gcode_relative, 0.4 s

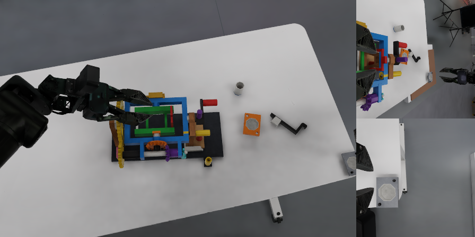R 357 -592 102, 0 -6 -100, -100 0 0, 28. L 522 -18 231, -11 -86 -50, -99 13 0, 27. Camera 149 -28 1099, 36 -7 -93, -18 -98 0

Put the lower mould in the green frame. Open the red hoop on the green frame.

T1 G91 G1 X-1.1 Y-4.0 Z-9.9 A-0.1 B0.1 C0.0 S26.5
T2 G91 G1 X-0.9 Y-8.4 Z-4.9 A-0.5 B0.2 C-0.4 S28.4
